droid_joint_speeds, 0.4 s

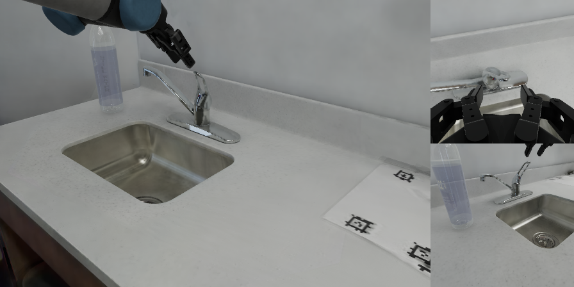R joints -180 -75 94 -145 -99 13, 706 93 212, 58 -17 -80, -27 -96 0, 53. Camera 80 -487 404, 71 55 -44, 61 -79 0

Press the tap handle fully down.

[-0.01, 0.07, 0.04, -0.28, -0.03, -0.04, 1.00]
